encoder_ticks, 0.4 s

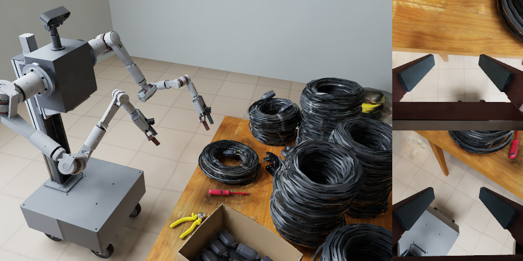R joints 154 -85 -130 -94 43 107 21, 575 -34 162, 41 28 -87, 57 -82 0, 78. L joints -115 -79 116 -99 -13 87 -32, 733 335 44, 50 -10 -86, 4 -99 13, 78. Torso joints 515. Base. Camera 1227 -1218 1133, -29 77 -56, 94 35 0
3806,1076,572,983,2532,3265,2285,78,738,1147,3363,921,1905,3043,1683,78,515,0,0,2048

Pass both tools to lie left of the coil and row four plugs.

3806,1076,572,983,2532,3265,2285,78,564,1187,3430,939,1784,3241,1608,78,515,0,0,2048
